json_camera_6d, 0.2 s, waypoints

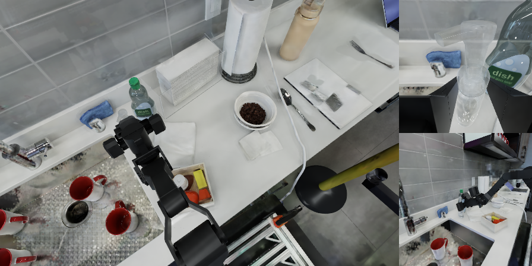R -231 -28 722, -51 -54 67, 84 -50 24, 37. Camera 750, 0 -44 -90
{"arm": {"position": [-0.231, -0.028, 0.722], "rotation": [-0.207, -0.683, -0.700, 0.836, -0.496, 0.237], "gripper": 0.037}}

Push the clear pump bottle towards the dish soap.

{"arm": {"position": [-0.230, -0.034, 0.712], "rotation": [-0.205, -0.676, -0.708, 0.831, -0.502, 0.239], "gripper": 0.030}}
